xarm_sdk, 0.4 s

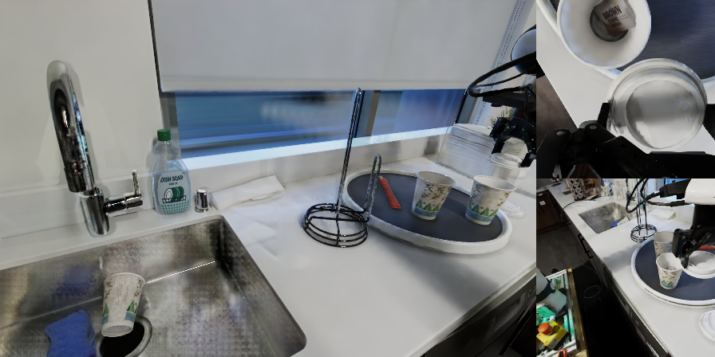R 513 -323 177, 2 0 -100, 96 -28 2, 80. Camera 146 547 392, 84 -36 -41, -37 -93 5
arm.set_servo_cartesian([513.3, -322.8, 176.6, 178.9, -0.3, 73.5])
arm.set_gripper_position(804)

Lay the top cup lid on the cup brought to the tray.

arm.set_servo_cartesian([491.4, -277.1, 189.0, 180.0, 0.3, 83.8])
arm.set_gripper_position(403)
